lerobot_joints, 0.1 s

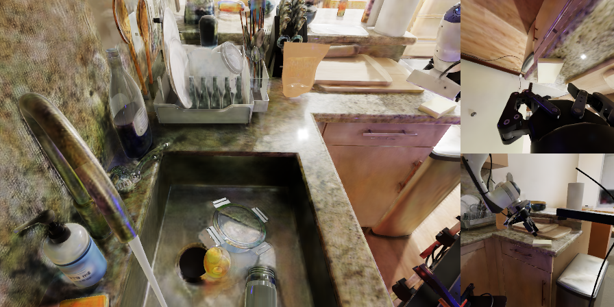R joints -31 19 -4 -123 -63 146 112, 460 -421 74, -5 -61 -79, 100 -9 0, 89. Camera 267 619 489, 59 -45 -67, -59 -81 2
{"j1.pos": -31.2, "j2.pos": 19.4, "j3.pos": -4.4, "j4.pos": -123.3, "j5.pos": -63.4, "j6.pos": 145.7, "j7.pos": 111.9, "grip.pos": 100}

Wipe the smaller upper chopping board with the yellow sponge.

{"j1.pos": -31.8, "j2.pos": 23.5, "j3.pos": -5.5, "j4.pos": -121.0, "j5.pos": -65.4, "j6.pos": 148.2, "j7.pos": 113.5, "grip.pos": 100}
